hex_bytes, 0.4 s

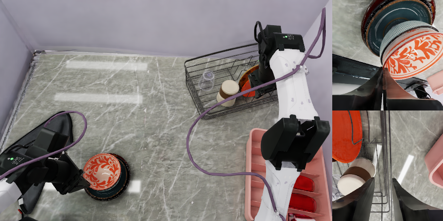R 327 670 457, 37 92 12, 28 2 -96, 30. L -228 720 161, 21 96 19, 69 -28 67, 4. Camera 827, 2 87 49, 100 -2 0

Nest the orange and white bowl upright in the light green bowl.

80D7FA7FF81A80280AA82800800800800800800FFF
